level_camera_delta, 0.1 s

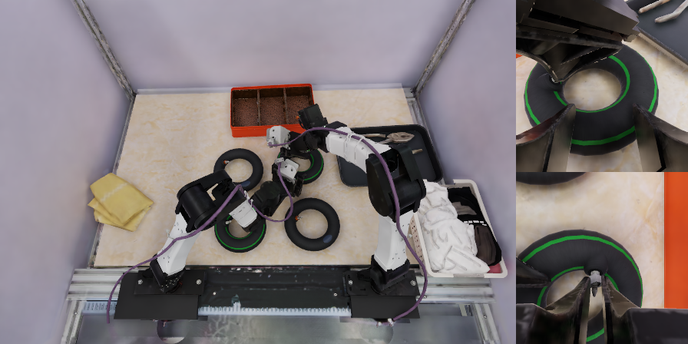R 77 906 571, -58 78 26, 7 -27 96, 11. L 92 917 505, 56 8 83, 83 -1 -56, 56. Camera 979, -3 88 48, 100 4 0

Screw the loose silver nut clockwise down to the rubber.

R499509504475530511489 L490528494494500508499
